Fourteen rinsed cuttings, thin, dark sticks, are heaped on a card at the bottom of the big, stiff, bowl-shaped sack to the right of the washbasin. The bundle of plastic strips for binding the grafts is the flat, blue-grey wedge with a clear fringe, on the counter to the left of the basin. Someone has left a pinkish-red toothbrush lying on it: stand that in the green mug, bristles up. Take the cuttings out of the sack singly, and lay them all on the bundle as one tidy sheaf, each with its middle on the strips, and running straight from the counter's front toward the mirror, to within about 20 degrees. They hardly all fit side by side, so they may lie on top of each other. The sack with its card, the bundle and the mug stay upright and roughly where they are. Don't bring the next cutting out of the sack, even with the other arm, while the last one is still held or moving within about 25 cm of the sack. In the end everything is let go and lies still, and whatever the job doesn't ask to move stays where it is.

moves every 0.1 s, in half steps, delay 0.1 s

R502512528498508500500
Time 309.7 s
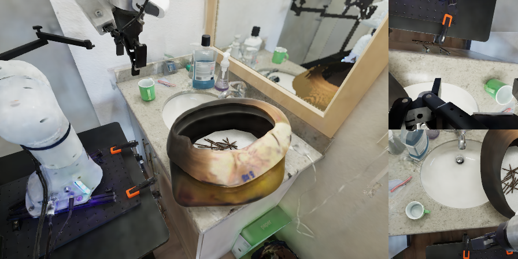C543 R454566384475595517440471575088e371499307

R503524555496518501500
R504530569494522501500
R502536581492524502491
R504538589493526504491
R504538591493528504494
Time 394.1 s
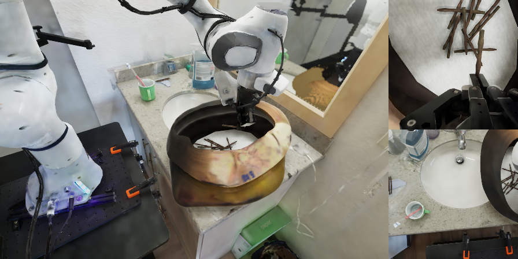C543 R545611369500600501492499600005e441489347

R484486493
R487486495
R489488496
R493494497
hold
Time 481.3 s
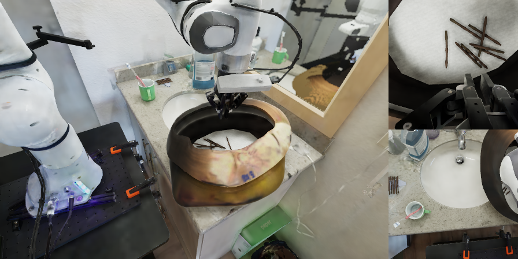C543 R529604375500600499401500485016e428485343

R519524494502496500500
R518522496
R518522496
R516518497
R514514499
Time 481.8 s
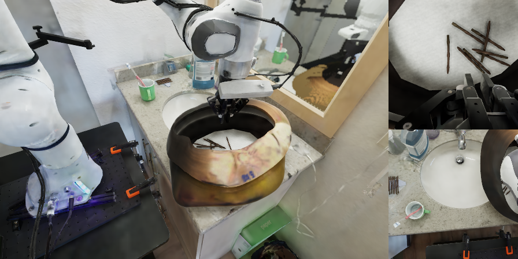C543 R531608374500600498401499485016e430485344

R515510501
R513506502
R513506502
R511506504
R507504507
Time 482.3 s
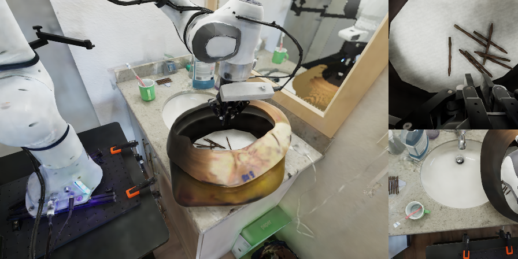C543 R532609373500600498401500484016e431486345

R506502507
R504500507
R501498506
hold
hold
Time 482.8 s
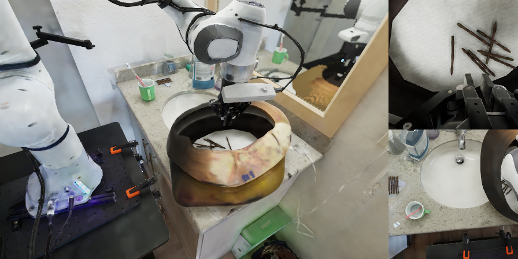C543 R533609374500600500401500484016e432486345

hold
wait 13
R509526502
R521554504
R532574506500502500500
R542594508500502498507
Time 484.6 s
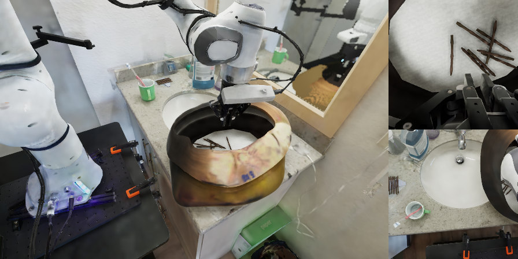C543 R533612374499600500401499484016e434487346

R549598508500502498507
R547586509500500498505
R540576508
R534564505
R526556505
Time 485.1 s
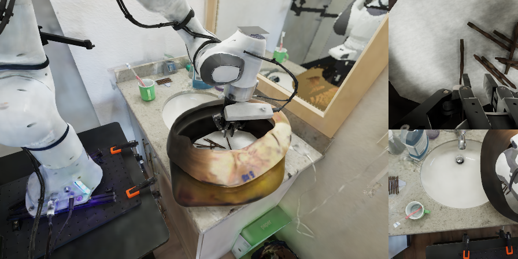C543 R537627375498600499401498486023e445492351

R521546504
R519536502
R519530502
R517528503
R515526501
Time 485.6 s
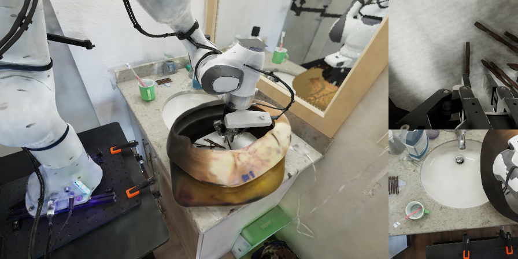C543 R538633375498600499401498486023e449494354

R515522501
R515520501
R515518501
R515518501
R513518502
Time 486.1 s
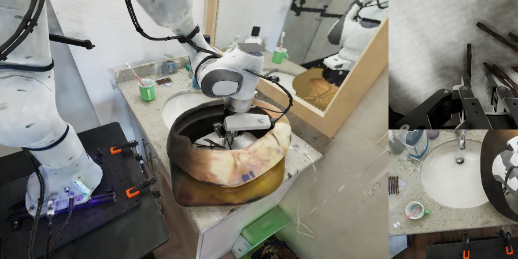C543 R538636375498600499401498486023e451495354

R513516502
R513514502
R515512501
R515510501
R511508502
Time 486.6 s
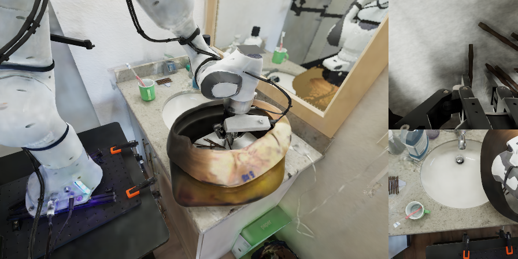C543 R538637375499600499401499486023e452496355

R508506500
R504502501
hold
hold
hold
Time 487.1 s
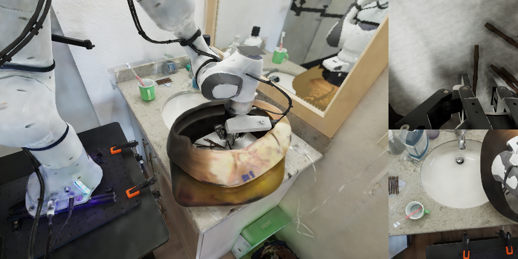C543 R540638375500600500401500485023e452497355

hold
R500504500
R500506500
R500506500
R500506500
R500506500500500500478
R500506500500500500478
R498506500500500500481
R496506499500500502491
R496506499
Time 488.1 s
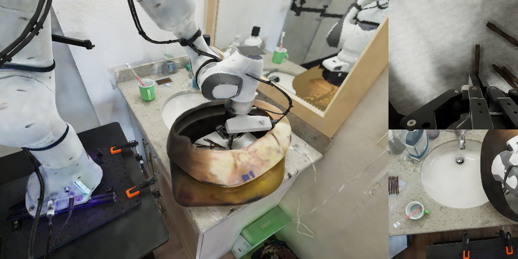C543 R540638376500600500401500485005e452497355

R496506499
R496506499
R496506499
R496506499
R496506499
R496506499
R496486499
R496464499
R493434497
R491402498
R474378491
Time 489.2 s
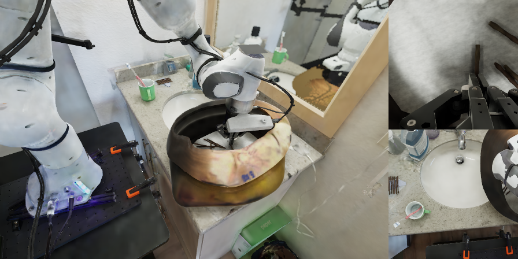C543 R541636376500600501401500485005e451496354

R458362486
R444358477
R433360471
R437400472494504501496
R446436474494504501496
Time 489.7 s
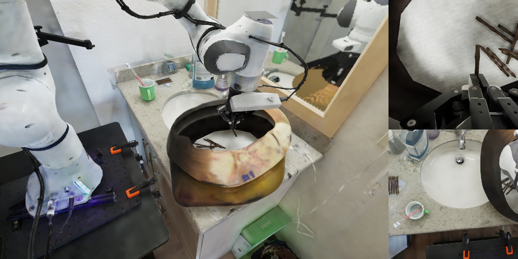C543 R539615377500600503401500484005e441489349

R454468477494504501496
R463486479492504502496
R469490480492504502496
R474488481492504502496
R477486486494504501496
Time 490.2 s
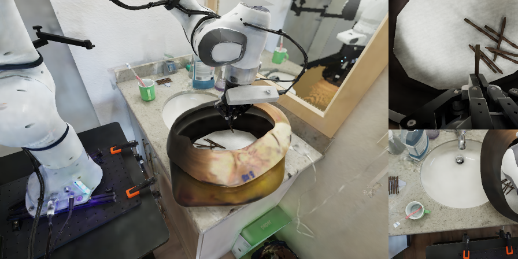C543 R535611375500600502401500484005e435487346

R482486491
R489488496
R496494499
hold
R504504499
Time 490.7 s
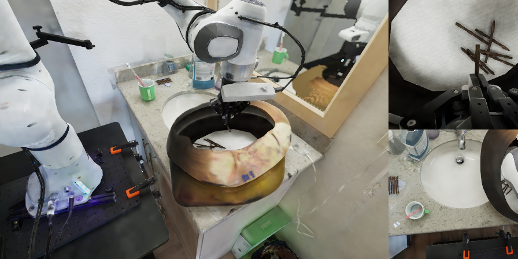C543 R532609374500600500401499486005e432486345

R504506501
R504504501
R504504501
R504504501
R504504501
R504504501
R504504501
R506504501
R506502501
R507500503
R507498503
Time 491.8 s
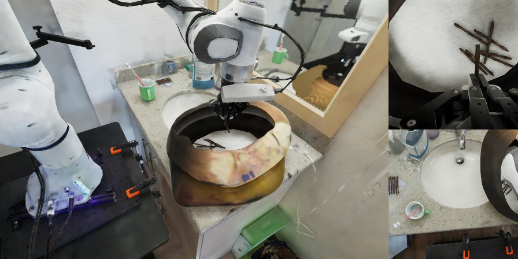C543 R532609373499600499401499486005e432486345

R507498503
R506498501
R504500501
hold
hold
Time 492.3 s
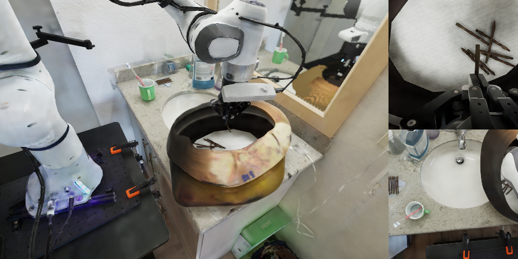C543 R533609374499600499401499486005e432486345

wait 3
R507464486502508498496
R515428474500516498496
R502410489500528500496
R482402510500536502496
R457428541500534502496
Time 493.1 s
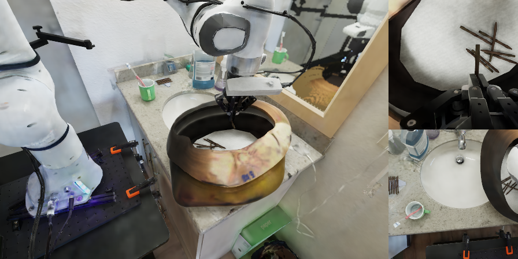C543 R536602373500600500400500494005e431486344

R441456563500530502496
R436480574498526502496
R432496575498524502496
R429502572498524502496
R434500558498522502496
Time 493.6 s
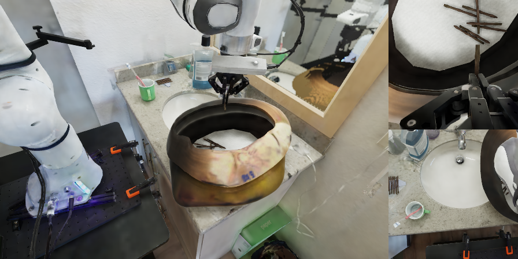C543 R530595386500600501401500511005e427484344

R434500558498522500496
R435500560498522500496
R439500553498520500496
R438504557500522500496
R439506559500522498496
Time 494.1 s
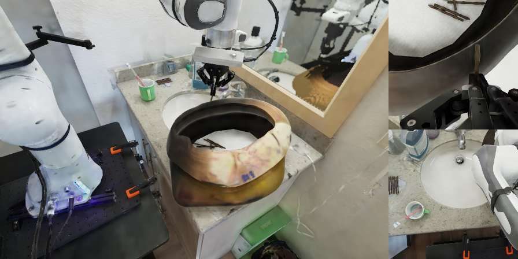C543 R521597400499600500403499523005e425484346

R444506554500520498496
R443510559500520498496
R443514563500522498496
R450516555500520498496
R449522561500520498496
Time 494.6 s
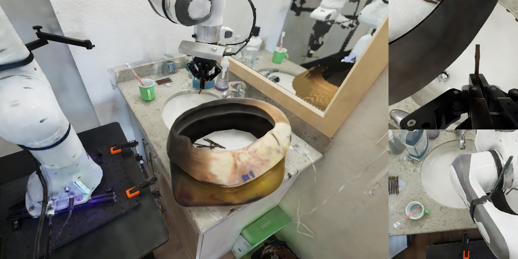C543 R512598413499600499406499534005e424484348

R450526563500522500496
R455526558500520500496
R454530563500520500496
R454530566500520500496
R455530570500522500496
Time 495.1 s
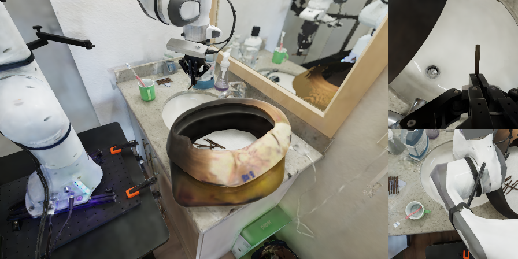C543 R504602426499600499411500545005e425485352

R454530575500522500496
R455530579500522500496
R457532580500522500496
R468526564498518500496
R468526564498518500496
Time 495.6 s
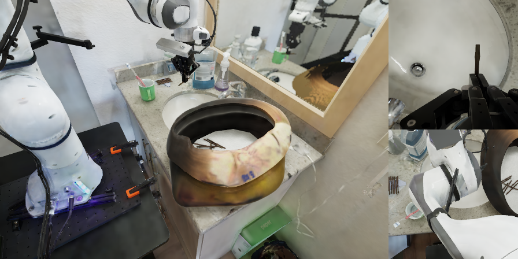C543 R494607440499600500417499555005e427487358

R469526568498520498496
R463528577500520498496
R468526564500518498496
R467526566498518500496
R467528568498520500496
